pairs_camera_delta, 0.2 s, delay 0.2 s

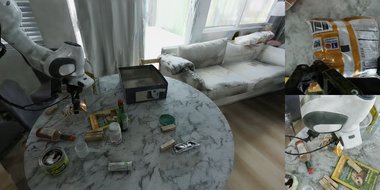R -361 73 769, -22 83 51, -44 -55 71, 74. Camera 562, 1 -82 -57

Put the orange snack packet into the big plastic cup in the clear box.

position x=-3 y=-43 z=-36 rotation rx=+10.8 ry=-10.5 rz=-7.2 grip=+1
